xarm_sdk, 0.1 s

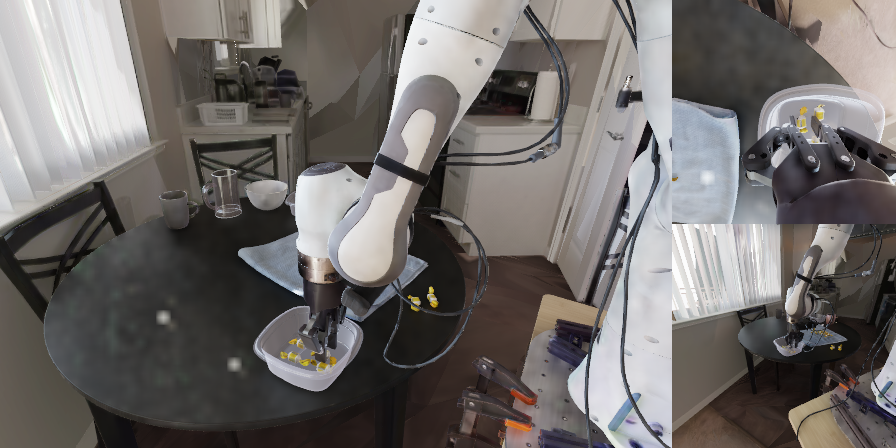R 447 149 24, 0 0 -100, -10 99 0, 35. Camera 139 568 509, 51 -75 -41, -83 -56 0
arm.set_servo_cartesian([446.6, 149.1, 23.9, -179.8, -0.2, -174.1])
arm.set_gripper_position(335)

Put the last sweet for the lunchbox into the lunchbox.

arm.set_servo_cartesian([446.2, 148.1, 38.4, -179.8, -0.2, -174.1])
arm.set_gripper_position(337)
